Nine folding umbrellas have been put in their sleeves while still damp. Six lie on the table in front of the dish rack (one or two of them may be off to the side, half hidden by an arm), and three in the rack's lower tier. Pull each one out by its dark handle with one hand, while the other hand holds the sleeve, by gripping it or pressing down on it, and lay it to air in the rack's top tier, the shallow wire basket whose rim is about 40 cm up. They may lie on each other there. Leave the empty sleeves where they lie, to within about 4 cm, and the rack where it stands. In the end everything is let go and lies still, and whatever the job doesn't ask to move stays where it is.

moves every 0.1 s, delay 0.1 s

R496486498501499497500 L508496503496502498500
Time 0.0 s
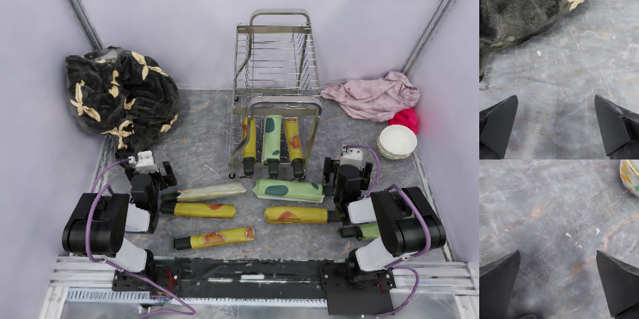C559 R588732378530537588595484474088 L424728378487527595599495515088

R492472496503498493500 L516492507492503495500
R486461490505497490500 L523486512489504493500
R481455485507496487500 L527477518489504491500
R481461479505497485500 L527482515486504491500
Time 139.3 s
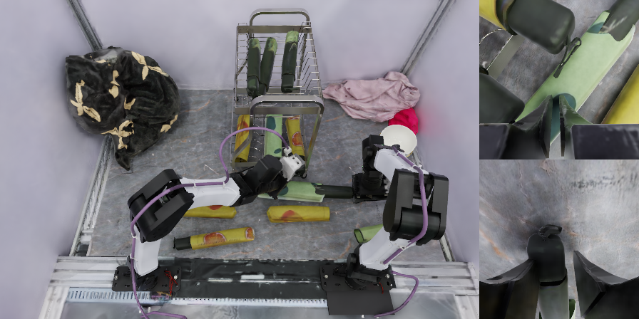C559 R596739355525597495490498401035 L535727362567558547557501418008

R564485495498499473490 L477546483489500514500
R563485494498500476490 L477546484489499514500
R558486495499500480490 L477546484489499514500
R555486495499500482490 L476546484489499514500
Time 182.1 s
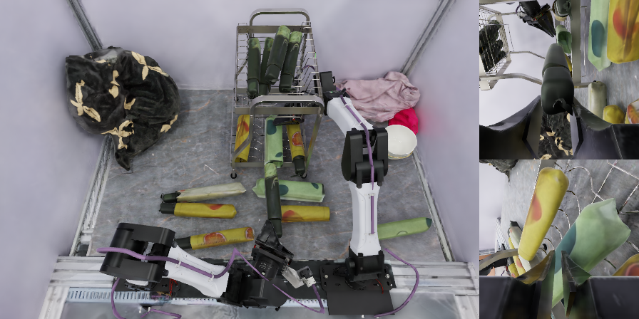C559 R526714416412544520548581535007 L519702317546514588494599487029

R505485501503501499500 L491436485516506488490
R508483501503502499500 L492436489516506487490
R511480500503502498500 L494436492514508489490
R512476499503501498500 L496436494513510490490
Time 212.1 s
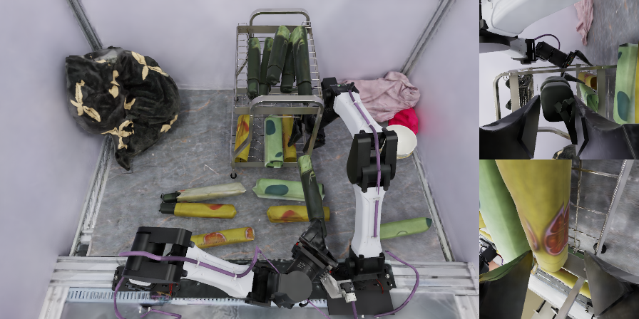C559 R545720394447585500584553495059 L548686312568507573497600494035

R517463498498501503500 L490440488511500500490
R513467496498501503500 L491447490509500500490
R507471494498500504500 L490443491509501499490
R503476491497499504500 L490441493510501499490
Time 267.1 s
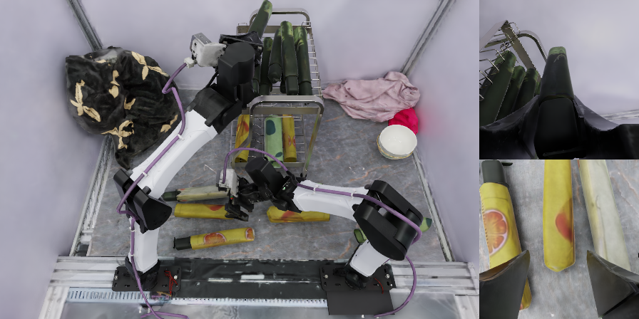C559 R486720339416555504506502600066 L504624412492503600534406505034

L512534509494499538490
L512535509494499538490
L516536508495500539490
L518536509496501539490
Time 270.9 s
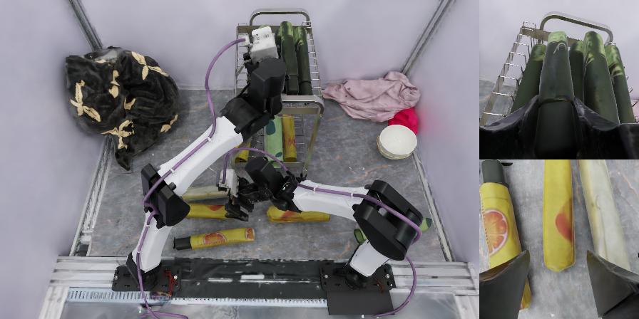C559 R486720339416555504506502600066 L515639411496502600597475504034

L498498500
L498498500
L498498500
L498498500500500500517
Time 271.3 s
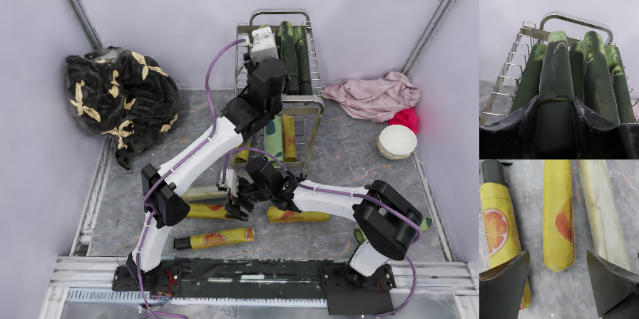C559 R486720339416555504506502600066 L515639411496502600597475504034

L498498500500500500517
L497497500500499500514
L494499500
L494499500
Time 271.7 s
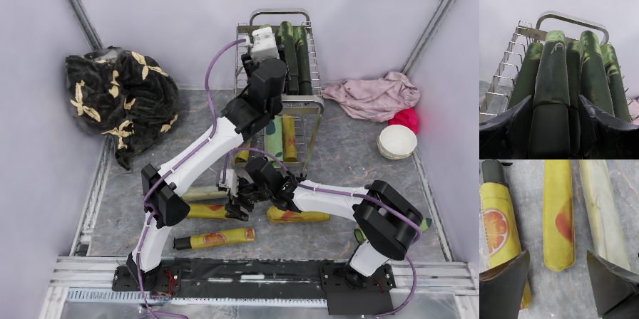C559 R486720339416555504506502600066 L516639411498502600596474503049

L494498500
L495498500
R493499504500499499500 L495483496503499498500
R487497509500497498500 L494468491506499495500
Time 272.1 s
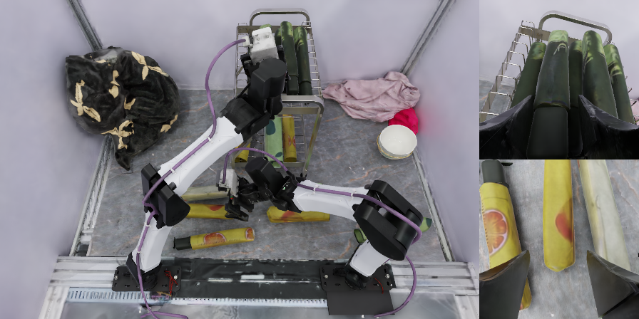C559 R486720339416555504506502600066 L515639411496502600597474504049

R483496511501496497500 L493459489508500493500
R476492516501494497500 L493449478510500492500
R473491518501492496500 L494440468513502490500
R471493519501491495500 L495430459515503488500
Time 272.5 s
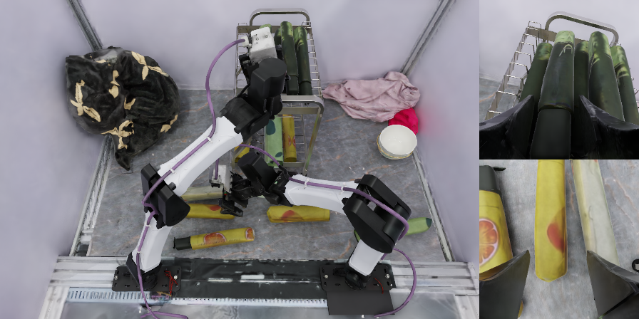C559 R481720343418557502504501600066 L513639411493502600597476508050

R481496511500492496494 L496435463514504487500
R483503511499491494494 L501440458513504487500
R480508514498489493495 L503453457511504490500
R478507516498489495500 L505466461509504493500
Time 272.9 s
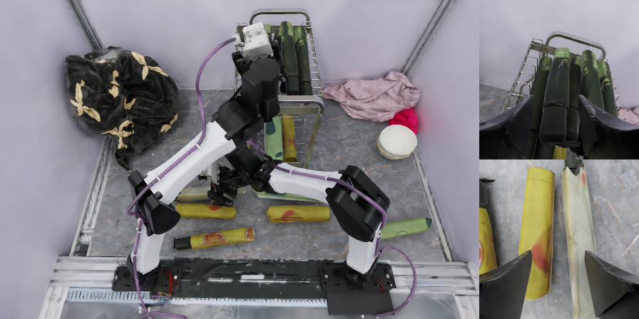C559 R473720349420560498498500600060 L511627402492496600595471506050

R482510514498490495500 L493470462505500490500
R490511508497490495500 L481469462501497486500
R490506506497491496500 L475470465500496485500
R493501502498493498500 L467481469497493483500
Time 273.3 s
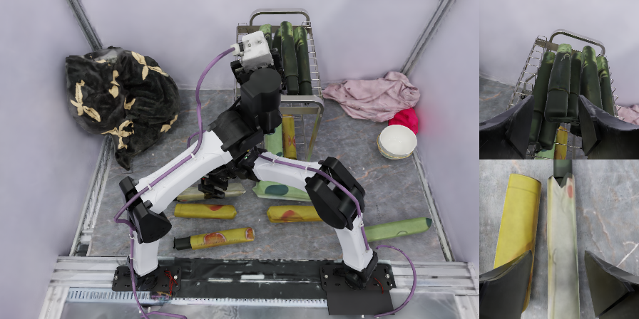C559 R466724356423564493491500600060 L509625393489497599595470510050

R499499497498495498500 L464490474495492481500
R501497494498496499500 L471497480495493482500
R499495495498496500500 L471504484494493482500
R498494496498496501500 L468507487494492481500
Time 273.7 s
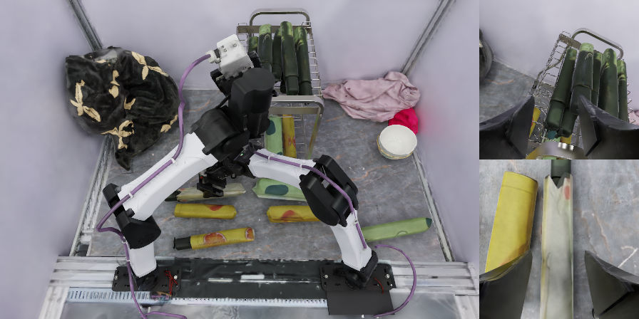C559 R466726357425565490488501599060 L498626387479506598590463522050

R498494496498497501500 L468506488495492482500
R498494497 L466507487495491481500
R499497498 L465509486495491480500
L468509487496491481500
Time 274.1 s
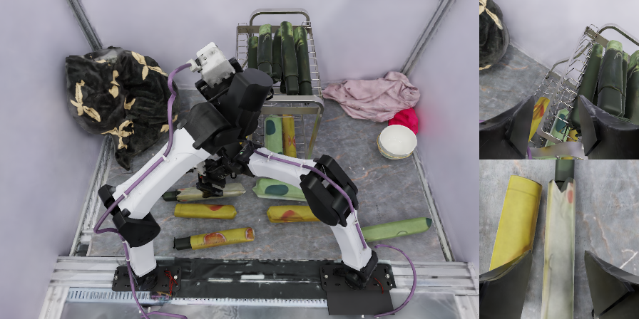C559 R465724356424564488486502599060 L488633386469517594583458535050

L468513487495492481500
L471516487493492481500
R501502501 L475515488493494481500
L475520488492494482500
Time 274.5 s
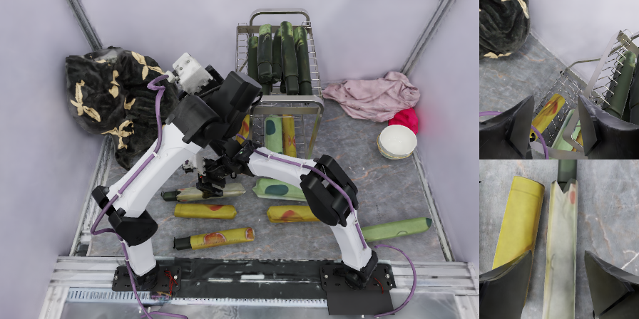C559 R465724356425564487485503599060 L476641384459528587574454549050

L476521487491494481500
L479521487492494482500
L480522487491494482500
L481527488489493482500
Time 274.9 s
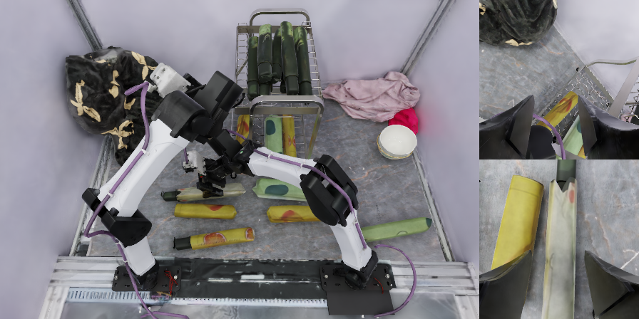C559 R465724356425564487485503599060 L465648381454541579564453561050

L484526489490494483500
L483526488490493482500
L484527487489493482500
L487523488491494482500
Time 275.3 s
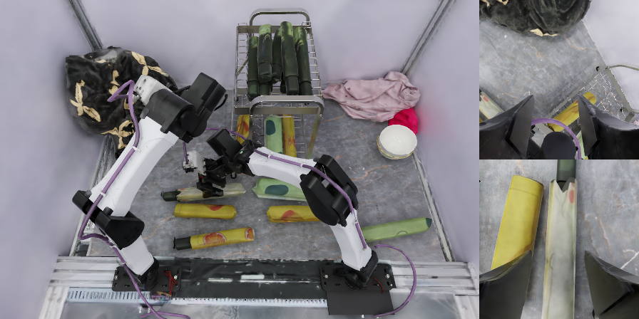C559 R465724356425564487485503599060 L455658378451556567552457574050

L486524488491494482500
L487527487490494482500
L490525488491494483500
L491526489492493482500
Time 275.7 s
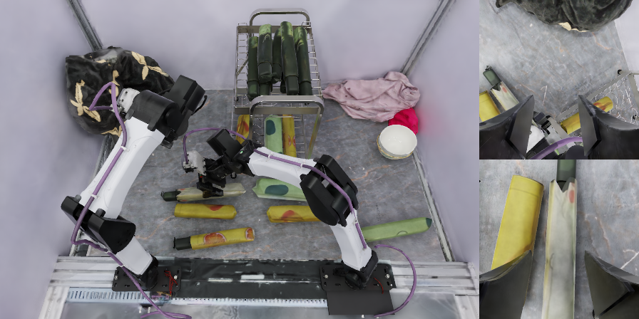C559 R465724356425564487485503599060 L445667374451569553539463584050

L493529489493493481500
L495528490494494482500
L498528492496494481500
L502529495497494481500
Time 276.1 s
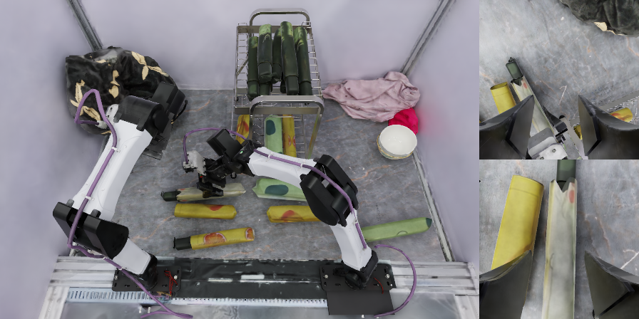C559 R465724356425564487485503599060 L437677368453580537526472593050

L504530496497494482500
L506532497498493482500
L509534497498493482500
L510535497498492482500
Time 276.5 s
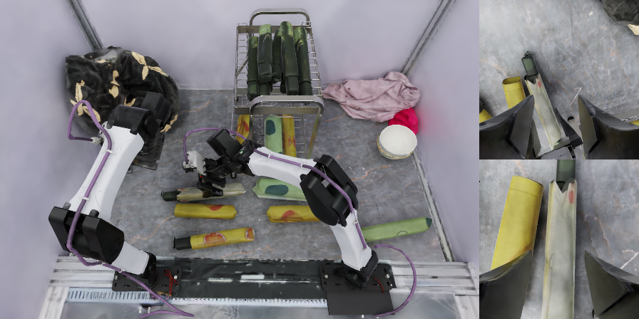C559 R465724356424564487485503599060 L432689362459588523514480597050

L512535497499492482500
L515536498499492482500
L517538497499492482500
L517524503502494485500
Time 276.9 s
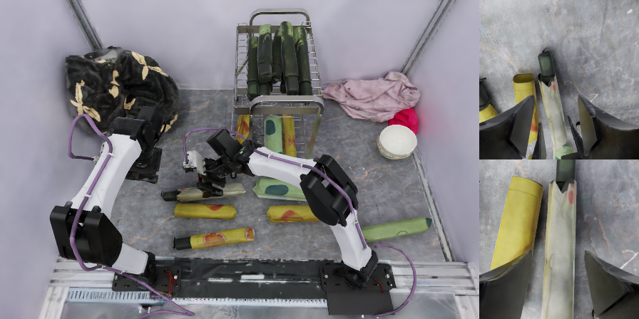C559 R465724356424564487485503599060 L431702357468594510502490599050

L518524504502494486500
L519523505502494487500
L519528501501494487500
L518526501500494488500
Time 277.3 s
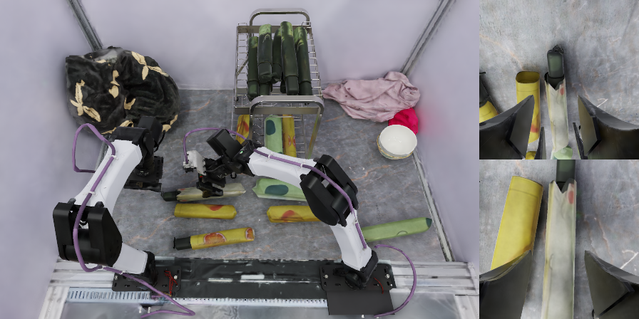C559 R465724356424564487485503599060 L433711354475597503495495600050

L516518506502495490500
L515514508503496491500
L515514508503497491500
L514515506502497492500
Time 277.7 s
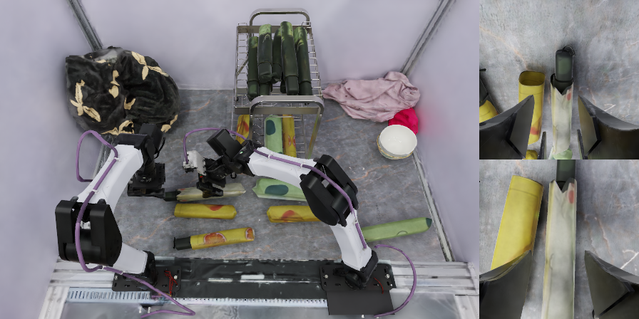C559 R465724356424564487485503599060 L434717351481598499490499599050

L514513506502497492500
L513512507502497493500
L513512507501498493500
L513512507501498493500
